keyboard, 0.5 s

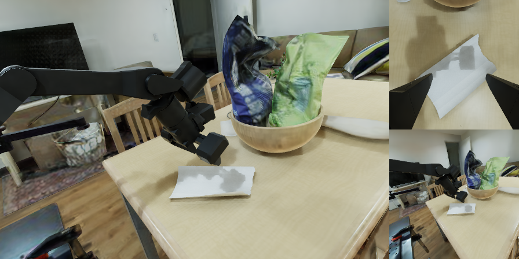R -23 298 474, 34 90 29, 64 1 -77, 86. Camera 409, -7 42 90, 99 16 0

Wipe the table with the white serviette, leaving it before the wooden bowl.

esc
